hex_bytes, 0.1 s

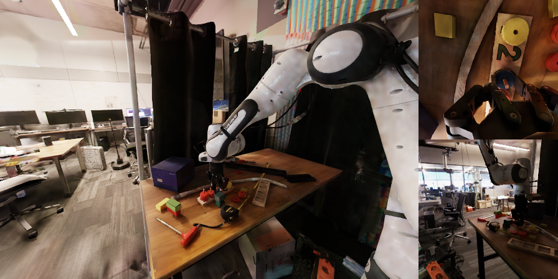R 27 431 637, 0 100 -1, 66 -1 -76, 36. Camera 457, -1 24 97, 100 3 0

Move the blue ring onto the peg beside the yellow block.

80A8257D0800800800FFF
